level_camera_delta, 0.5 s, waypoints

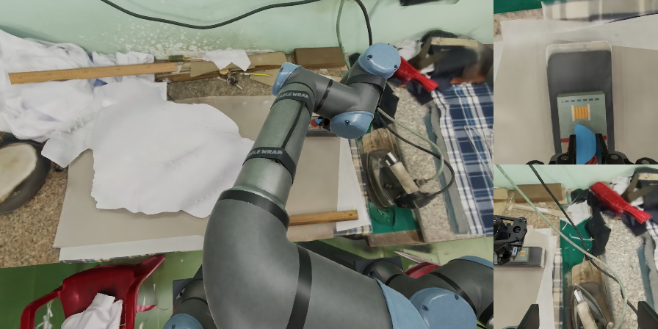R 528 329 127, -2 87 48, 100 0 5, 88. L 293 675 300, 1 100 1, -2 1 -100, 21. Camera 748, 4 98 20, 100 -4 0

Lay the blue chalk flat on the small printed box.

L500504503500499500513
